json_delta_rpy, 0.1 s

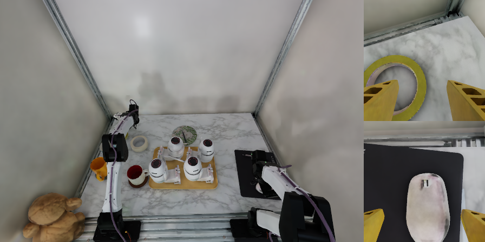R 181 -432 57, 6 -58 -81, -100 -3 -5, 88. L 593 426 63, 33 68 -66, 92 -40 5, 54. Camera -116 -2 841, 69 1 -72, -1 -100 -2

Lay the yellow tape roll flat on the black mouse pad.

{"right": {"position": {"x": 0.0, "y": 0.8, "z": 3.1}, "rotation": {"roll": -0.2, "pitch": -0.1, "yaw": 0.0}}, "left": {"position": {"x": 1.9, "y": 0.9, "z": -3.3}, "rotation": {"roll": 0.4, "pitch": -0.2, "yaw": 0.1}, "grip": 0.60}}
